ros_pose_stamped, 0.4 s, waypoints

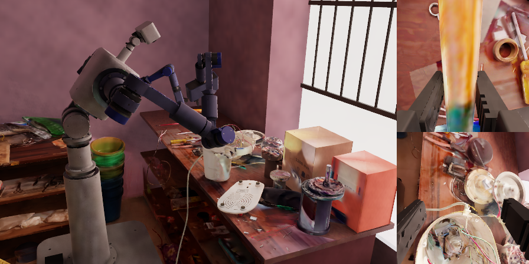R 437 -55 375, 28 54 -79, 94 1 34, 55. L 526 487 163, 25 -6 -97, -24 -97 0, 21. Camera -243 -1652 849, 36 87 -34, 93 -38 0
right_pose: {position: {x: 0.4375, y: -0.0547, z: 0.3746}, orientation: {x: -0.632, y: -0.705, z: -0.312, w: 0.078}}
right_gripper: {position: 0.0554}
left_pose: {position: {x: 0.5258, y: 0.4874, z: 0.1630}, orientation: {x: 0.984, y: -0.121, z: 0.130, w: 0.016}}
left_gripper: {position: 0.0206}

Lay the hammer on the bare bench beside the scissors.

right_pose: {position: {x: 0.4374, y: -0.0548, z: 0.3747}, orientation: {x: -0.631, y: -0.706, z: -0.312, w: 0.078}}
left_pose: {position: {x: 0.5427, y: 0.5539, z: 0.0919}, orientation: {x: 0.992, y: -0.030, z: 0.124, w: 0.003}}
left_gripper: {position: 0.0000}
